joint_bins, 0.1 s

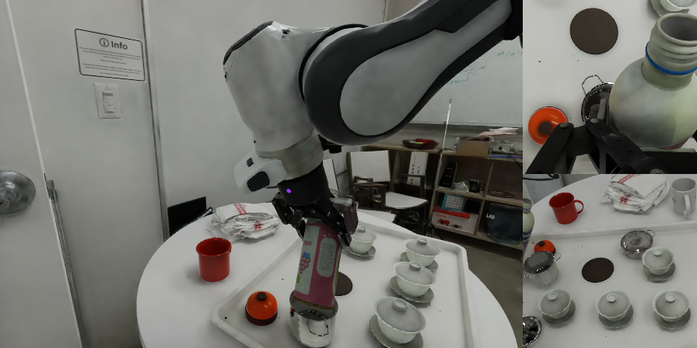R joints 32 45 -6 -82 -17 107 -58, 593 225 207, -14 -45 -88, -98 -4 17, 67. Camera 425 611 435, 61 -75 -26, -77 -64 2

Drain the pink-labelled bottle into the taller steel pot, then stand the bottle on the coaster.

128 128 126 127 125 127 128 82
